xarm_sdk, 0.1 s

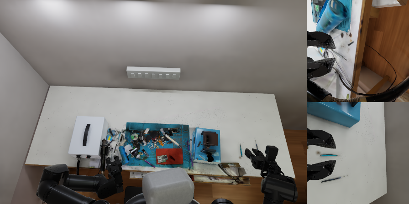R 372 -529 137, 68 2 -74, 0 -100 -3, 31. L 311 325 20, 55 34 -76, -34 92 17, 23. Camera 65 32 1353, 45 3 -90, 5 -100 -1
right.set_servo_cartesian([372.4, -529.2, 137.4, -177.5, -42.6, -1.6])
right.set_gripper_position(285)
left.set_servo_cartesian([310.7, 325.5, 19.5, 167.5, 38.7, -167.6])
left.set_gripper_position(212)

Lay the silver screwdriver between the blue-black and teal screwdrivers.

right.set_servo_cartesian([372.6, -529.4, 137.4, -177.5, -42.6, -1.7])
right.set_gripper_position(297)
left.set_servo_cartesian([312.2, 328.9, 13.7, 167.6, 38.6, -167.6])
